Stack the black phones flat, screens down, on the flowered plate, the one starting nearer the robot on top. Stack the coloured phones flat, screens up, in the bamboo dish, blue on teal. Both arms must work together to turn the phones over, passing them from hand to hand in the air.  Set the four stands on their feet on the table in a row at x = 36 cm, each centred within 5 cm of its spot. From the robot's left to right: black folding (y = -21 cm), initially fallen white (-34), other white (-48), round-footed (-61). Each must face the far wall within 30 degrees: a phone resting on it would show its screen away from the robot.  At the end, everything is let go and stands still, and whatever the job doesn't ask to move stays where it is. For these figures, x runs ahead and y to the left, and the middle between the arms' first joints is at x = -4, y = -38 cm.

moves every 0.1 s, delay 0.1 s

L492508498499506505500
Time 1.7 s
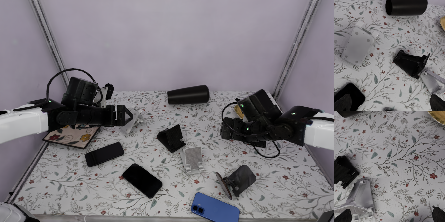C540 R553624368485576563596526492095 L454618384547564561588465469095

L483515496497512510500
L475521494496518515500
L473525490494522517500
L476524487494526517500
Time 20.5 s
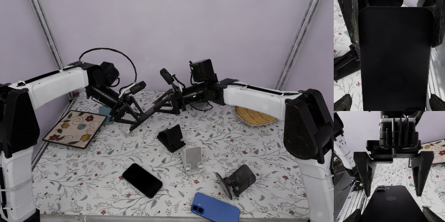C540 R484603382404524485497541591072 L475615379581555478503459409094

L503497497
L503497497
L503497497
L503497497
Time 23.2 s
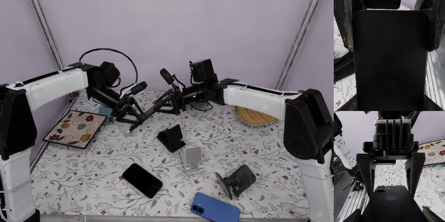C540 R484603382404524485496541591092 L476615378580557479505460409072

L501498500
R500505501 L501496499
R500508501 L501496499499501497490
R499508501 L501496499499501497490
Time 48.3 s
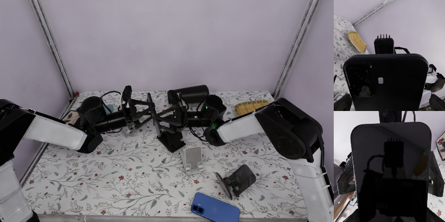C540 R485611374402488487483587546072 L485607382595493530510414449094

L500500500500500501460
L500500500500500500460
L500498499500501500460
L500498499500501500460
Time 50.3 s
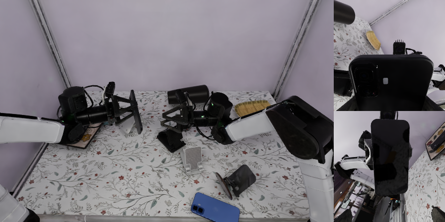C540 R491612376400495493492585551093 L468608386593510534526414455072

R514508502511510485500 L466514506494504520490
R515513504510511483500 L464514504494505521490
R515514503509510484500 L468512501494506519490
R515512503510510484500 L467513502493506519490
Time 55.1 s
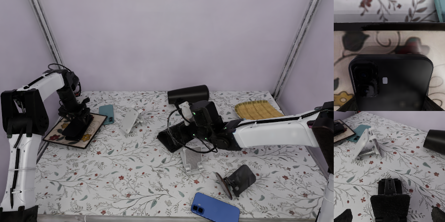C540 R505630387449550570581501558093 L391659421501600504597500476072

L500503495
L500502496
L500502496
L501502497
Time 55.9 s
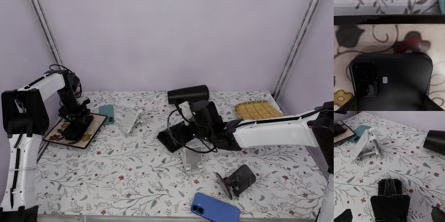C540 R505630387449549571581501558093 L391659420500600502597501475072

R490527512 L501501498499499499523
R488531515
R487526517 L500500502
R486519519503499503500 L500500503
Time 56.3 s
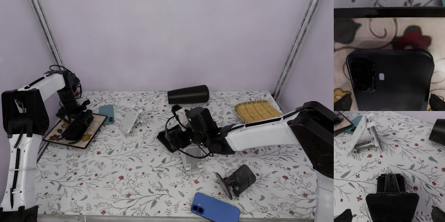C540 R503644388450554568581500559093 L391659419500600500597500475094

R488503518504500504500 L500491502
R493499513503500502500 L500482502
R497495510 L506469499503504498500
R497488510502500502500 L512457498506508497500
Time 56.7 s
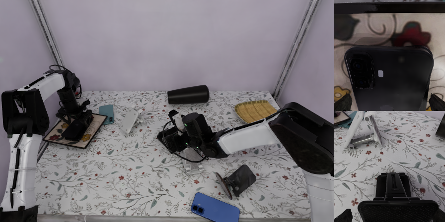C540 R500648390449552569580500560093 L391658418500600499597500475094

R497487510502500503500 L515456495508510496500
R497488509502501503500 L524448491511513494500
R499491508 L530443488513514493500
R500496505 L535443489515515492500
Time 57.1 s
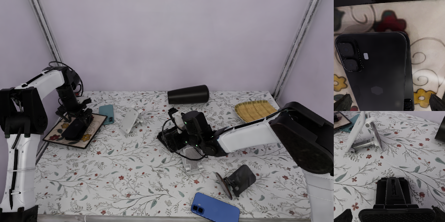C540 R499645392448550569580500560093 L395652414502600498595498468094

R500498502 L538448491516516491500
L539454491516516491500
L539458490516516490500
R500501500500500500460 L540459490516516490500
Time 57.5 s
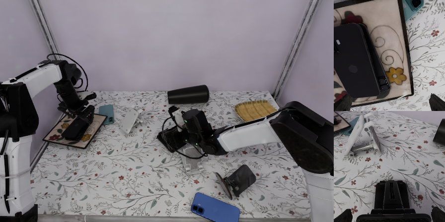C540 R499644393448550570581501559093 L406641406509600505588495453094

R500501500500500500460 L541458490517516490500
R500501500500500500460 L542458490517516490500
R500501499500500500460 L543459489516516490500
R500501499500500500460 L543460488516516489500
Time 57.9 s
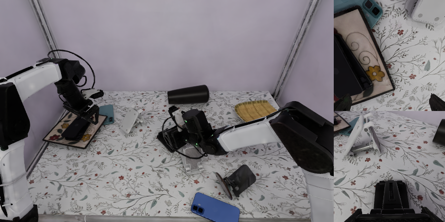C540 R499644393449549570581500559069 L418633400516598511580494440094

R500501499500500500460 L542461488516515489500
L542463486515515489500
L543462486516515489500
L544462486516516489500
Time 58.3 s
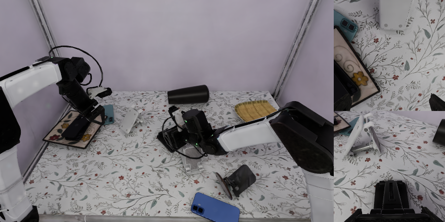C540 R499644393449549570581500559069 L428628394523596515572494431094

R500495499 L545462485515516488500
R500489499 L544462485515516488500
R500483499 L544463485515515488500
R500476499500495500490 L544464483515515488500
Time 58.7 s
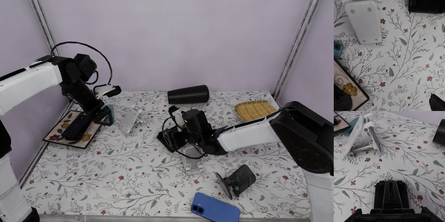C540 R499644393449549570581500559069 L441620387533593519559496420094

R500469498501491500490 L545463483515516488500
R500462497502487501490 L545462483515516488500
R499455494503483502490 L544461483515516487500
R497449493505481503490 L544462483514515487500
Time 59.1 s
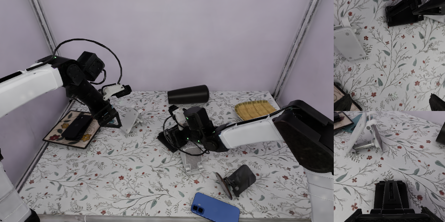C540 R500643393445553564576500565069 L453614380541589521547499412094

R494444493506480504490 L544462482514515487500
R493442492507479505490 L544461482514515487500
R493442491507479505490 L544459482514516487500
R494444489507479505490 L543457482514516486500
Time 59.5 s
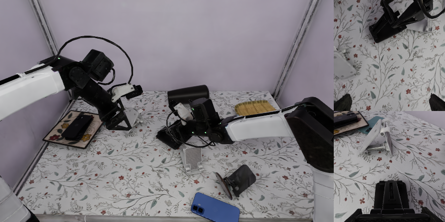C540 R500636392434552555564501577069 L465609373549585520534503406094

R495442486507476505490 L532461490513512487500
R495439483508473505490 L522464497511508488500
R495436479508470505490 L513465503511504489500
R495435476508469505490 L509467505510503490500
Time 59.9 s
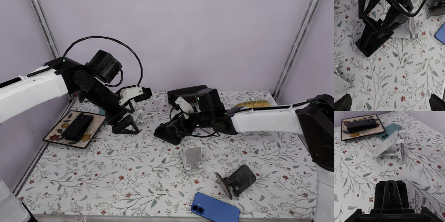C540 R499628390424549541548500588069 L471608369552583518527504404094

R495436472508468505490 L509467505510503490500
R496439469507467505490 L509468505509503490500
R498442466506467504490 L508470504508502491500
R499444465506467504490 L506477504506501493500
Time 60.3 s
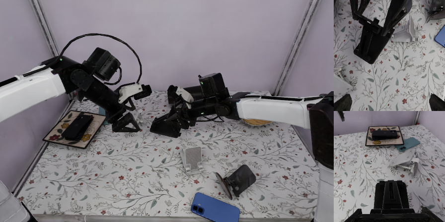C540 R497615386414545522523496597069 L472602369557579522525508404094

R500449464505467504490 L503489503503501496500
R501457463503467503490
R502466464500467501490 L500506501
R503473464498467500490 L499507501
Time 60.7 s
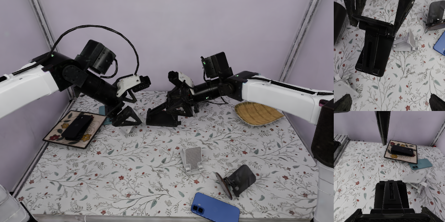C540 R495598381409541502497487599069 L474598370561575524524511404094

R505484469496475499490 L499507501
R508493471495483499490 L499507501
R510499474493489499490 L500507500
R508497480494493500490 L500507501
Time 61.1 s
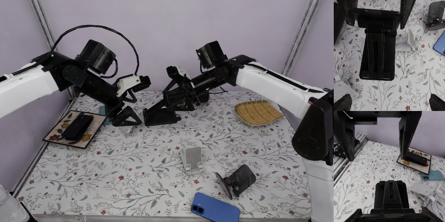C540 R494596378410542488481486597069 L474598370561575524524511404094

R506494484495494502490 L501508501
R505492487496495502490 L501509501
R504492489496496502490 L502509501
R503492492498497502490 L502509502
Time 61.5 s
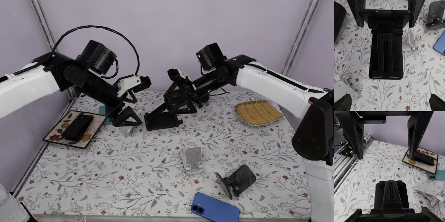C540 R495596375411543483477490597069 L474598370561576523524510404094

R502492495 L504512502
R501492497 L505514503
R501493499 L508519504
R500493500 L511523504
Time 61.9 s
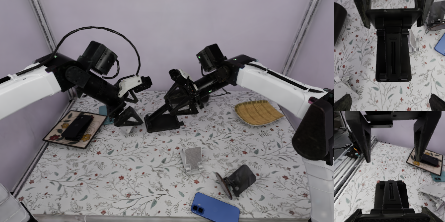C540 R496596373411541480475492596069 L475600371561575524524511404094

R501494500 L514526505
R500494500 L515525505
R501496500 L514522506
R501496500 L511518506500497501500
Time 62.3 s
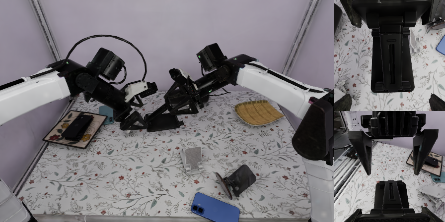C540 R496596374411541480475492596069 L479605372562576522522510403094

R500496500 L508516505500496501500
R500497500 L506515504499496502500
L506515504499496502500
L506516504499497502500
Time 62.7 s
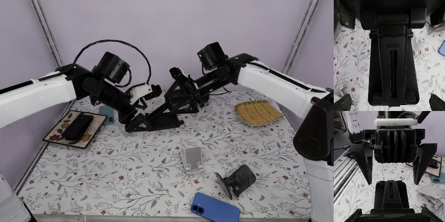C540 R496594373411541481475491596069 L482608373562575522522511403094

L506516503499497502500
R499502501 L503514502499497502500
R499501501 L501512501499496502500
R500501501 L500510501499496502500
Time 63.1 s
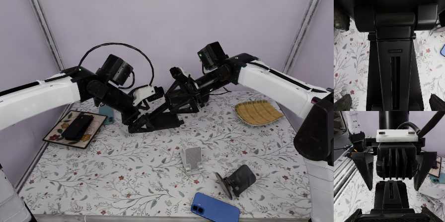C540 R496594373411541481475491596069 L483609374562575523522511403094

R500502501 L499509500498497502500
L499508500498497502500
L499508500498497502500
L499508500499497502500
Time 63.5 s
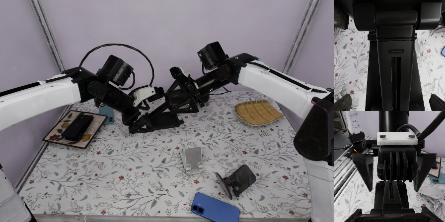C540 R496594373411540481475490596069 L483610374562575523523511403094

R500502501 L500507499499498502500
R500502500 L500504500
R500502500
R500502501
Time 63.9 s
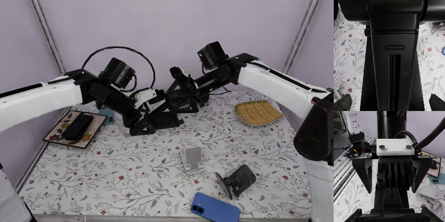C540 R496594373411540481475490596069 L483612374560577523525510404094

R500502500 L500498501
L500498500
R500502500 L500498500
L500498500
hold
L500498500
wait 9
L500498500500500500460
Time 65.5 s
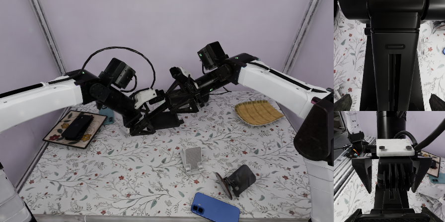C540 R496594374411541481475490596069 L483612374560577523525510404094

L500498500500500500460
L500498500500500500460
L500498501500500500460
L500498501501500500460
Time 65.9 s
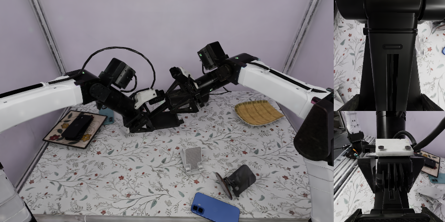C540 R496594374411541481475490596069 L483612374560577523525510404071

L500498501500500500460
R500501500499500500526
R500501500499500500526
R500501500499500500525
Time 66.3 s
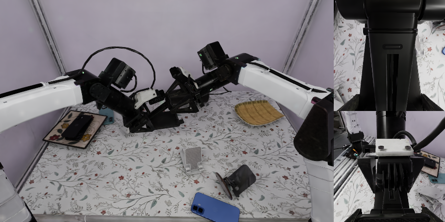C540 R496594374411541482475489596092 L483612373560577523525509404071

hold
L501499501
hold
hold
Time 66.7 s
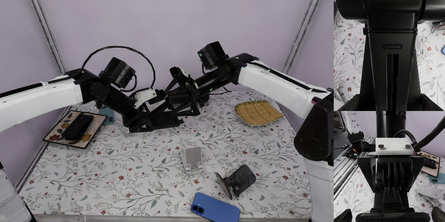C540 R496594374411541482475490596094 L483612373560577523525509404071

R508498501 L494503500501498499490
R517494503 L486507498501496499490
R531491503494504497500 L479512498501488498490
R543488502490508495500 L472514496501481497490
R535486499491507496500 L478504499502482496490
R537490490489508495500 L481499503504479494490
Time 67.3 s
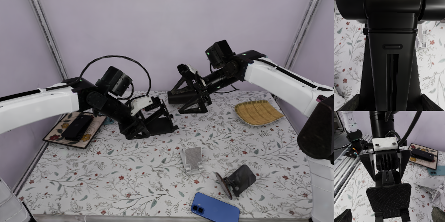C540 R506592377411542486482495598094 L476619371555579527534508406071

R537500485484510493500 L482500507505477494490
R531509487484509493500 L484505505504480495490
R534511488482511493500 L481509505503478495490
R537512489482513492500 L482509507503476494490
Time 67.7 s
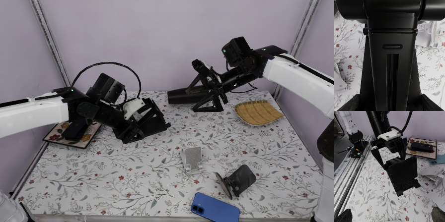C540 R515590372411544488490506599094 L471621372551577538550509414071

R531514490484511492500 L485506506503480495490
R533513488484512492500 L485508505504478495490
R535515488483514491500 L487509506505477494490
R530518489485512491500 L489508504504480494490
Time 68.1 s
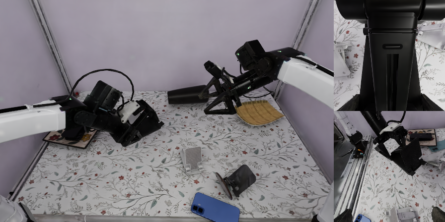C540 R524593368412546491501521598094 L467625374544576547565508425071

R534519489484513490500 L487511505504478494490
R535520488483514489500 L487510509505475494490
R530521489484512490500 L489508507505479495490
R534523487483513489500 L488512507505477495490
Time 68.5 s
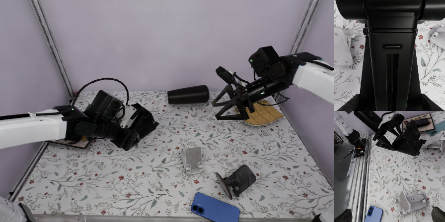C540 R534596364414551495515534593094 L463631374536576554578507438071

R535523485482514489500 L487514509505475494490
R530523487484512490500 L488513508504478495490
R533524485482513490500 L487519507503477496490
R534524484482513489500 L487522508503475497490
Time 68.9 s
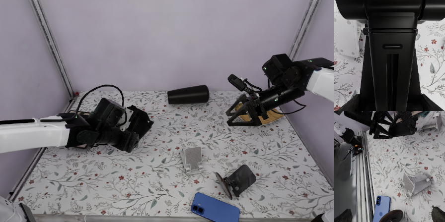C540 R541599361416555498526542587094 L461633376530574561587506451071

R529524486483511490500 L488522506503478497490
R532525484482512490500 L487526505503476498490
R533527482481513490500 L486526506504474497490
R529525484482511490500 L488520506504478498490
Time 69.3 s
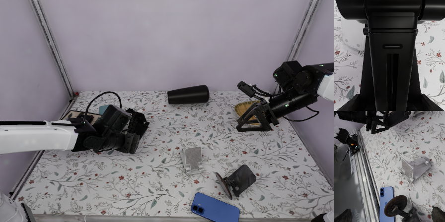C540 R550604357419559500538551577094 L459639377520573565594504467071

R531527483481512490500 L487524505504476498490
R531528481481512489500 L486525504504474498490
R528527482482510491500 L487520503504477498490
R531529481481512490500 L487522502504476499490
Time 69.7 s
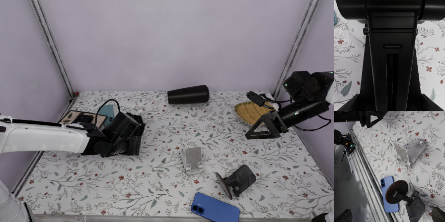C540 R559611352424565501552560562094 L458648378507574567599502487071

R530530481481512490500 L487520503505474498490
R525528482482510491500 L489514504506477499490
R525531482481511490500 L491513504506482499490
R523531483481510491500 L491508504506487500490
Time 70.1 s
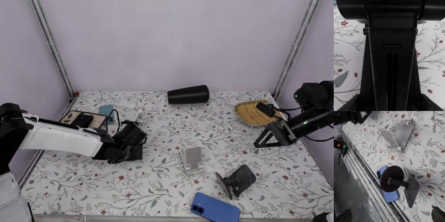C540 R566617348428569501561563548094 L457655377497574567600501504071

R522532483482510491500 L491505504506491501490
R517531488485508492500 L492506504506493501490
R511528491489505493500 L493505503506494502490
R508525494491504494500 L493504503506494502490
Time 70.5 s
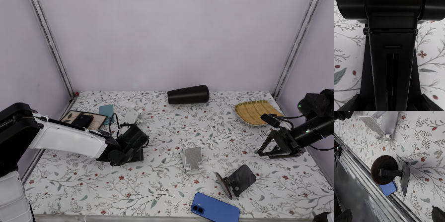C540 R570625344431572498568565534094 L457658378495574567600499509071

R507523497493503495500 L491505501505495503490
R507518499494502496500 L491504500505495503490
R506516499495502496500 L491504500505496503490
R506515498495502496500 L490507500505495503490
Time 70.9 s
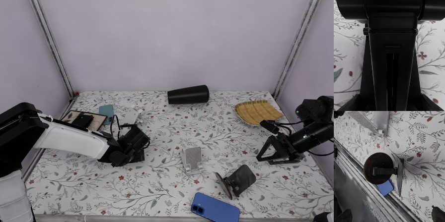C540 R571629344432574498570565530094 L457659379495573568599498510071

R506516497494501496500 L489510499504495504490
R506515497494501497500 L488512498504495504490
R506515497494501497500 L488512497504495504490
R505513497494501497500 L488508497504496504490
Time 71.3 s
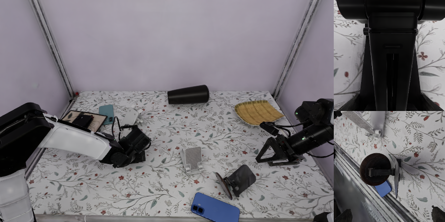C540 R571632344433574498570565529094 L458661379495573568599497511071

R505512497494501497500 L487506497504496504490
R505510497494500497500 L485505496504496505490
R505509497494500497500 L485505496503496505490
R505509496494500497500 L484505496503496506490
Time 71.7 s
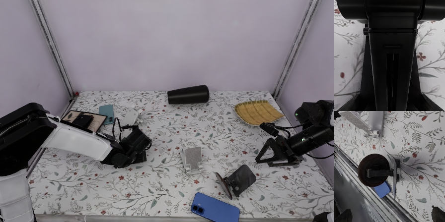C540 R571632344433574499571565529094 L459661380495572569599496511071

R505509496494500497500 L484505496503496506490
R504508496494500498500 L486505496503497505490
R503505497496500498500 L490502498502497504490
R501502497 L495500500502498502490
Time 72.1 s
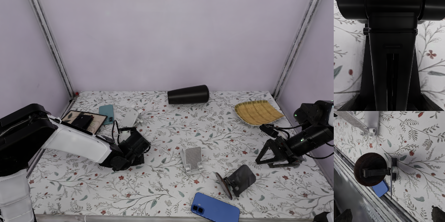C540 R572635344435575496572564526094 L455663378490571570599500513071

R500500497 L499498501
R500499497 L501498501
R499499498
R499499499
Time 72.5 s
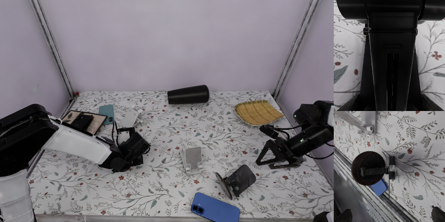C540 R573635343435576495573564525094 L454663378489570571599501515071

hold
hold
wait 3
R492508499 L501499500500501499525
R484517498500502501500 L502499500500501499525
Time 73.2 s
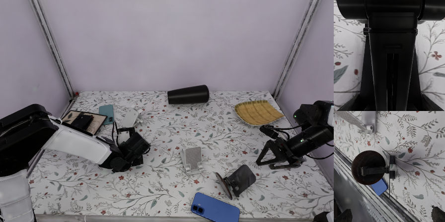C540 R573635343435576495573564525094 L454663378489570571599501515071

R477525498 L501499500500500499524
R474526502503502501500 L501500500
R474523509506502501500
R474522512507502502500
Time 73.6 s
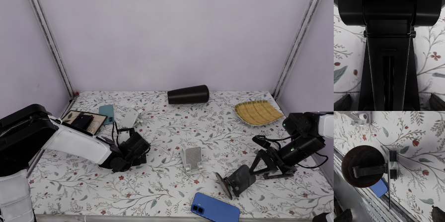C540 R566644339436576490574564522094 L454663379489570571599500515094

R481514514507502502500 L501494493
R488506514506503503500 L503487487
R494500514505503503500 L503476478498503501500
R496499510504502503500 L502465472497505501500
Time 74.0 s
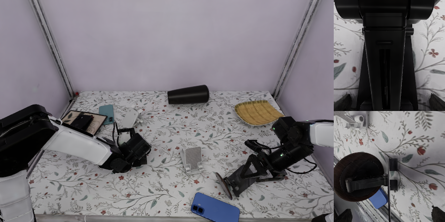C540 R562648340436577494574563522094 L456662376490570570599501513094

R496499506503501502500 L499466477497504501500
R496499505503500502500 L495464488494508502500
R496499504502500502500 L492465498491512505500
R497499503 L491473500490513505500
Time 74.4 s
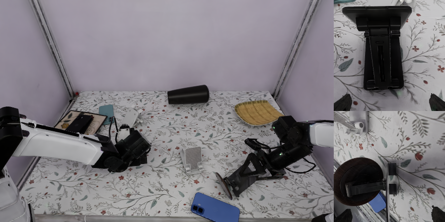C540 R562648342436577496574563522094 L458650372495571570600500507094

R497499501 L491470509489516505500
R498499499 L492472514487520506500
R498500498 L494479513487519506500
R499500498500499500460 L494477517487521506500
